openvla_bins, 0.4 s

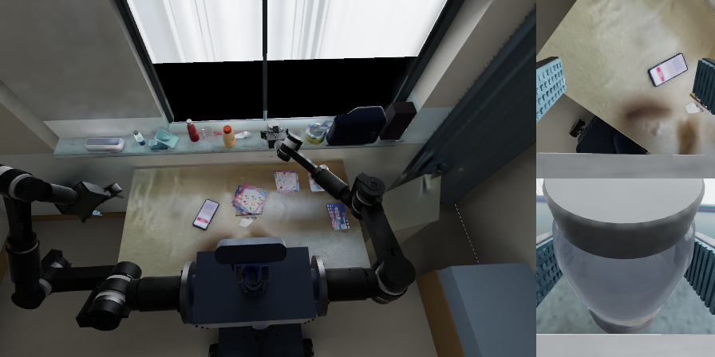R 25 -253 1485, -11 -46 88, 99 -11 7, 68. L -540 90 993, -1 19 98, 73 -67 14, 84. Camera 1413, 1 -49 -87

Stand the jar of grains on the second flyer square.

128 126 109 128 128 128 193 128 128 128 128 128 128 255
